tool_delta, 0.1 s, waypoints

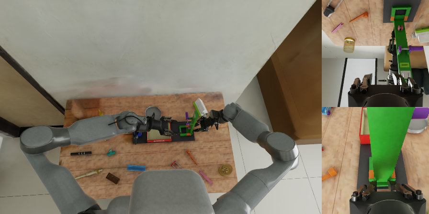R 209 1233 452, -57 82 -3, -6 0 100, 28. L 101 996 370, 86 50 5, -6 0 100, 50. Camera 1272, 0 90 44, 100 0 0

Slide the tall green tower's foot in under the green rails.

R506502502499500501499 L500500501501499500501
